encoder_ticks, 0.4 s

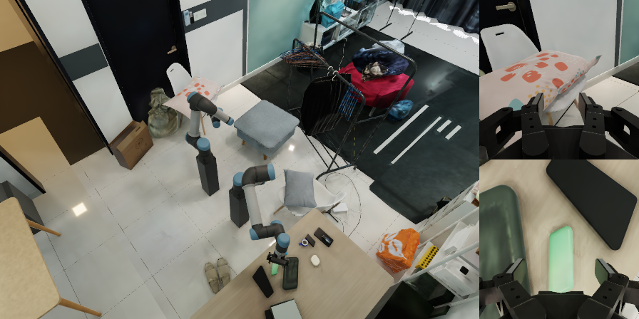R joints -300 -62 76 -117 -97 28, -277 -935 829, -22 -13 -97, -52 86 0, 82. L joints -172 -75 130 -32 38 -189, 389 633 700, 46 85 -25, 85 -50 -17, 43. Camera -817 -1176 2728, 39 45 -80, 75 -66 0
-1367,1337,2916,715,945,2366,82,87,1195,3526,1688,2481,-99,43

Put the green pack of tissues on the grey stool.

-1368,1341,2929,698,947,2357,70,87,1195,3526,1688,2481,-99,43
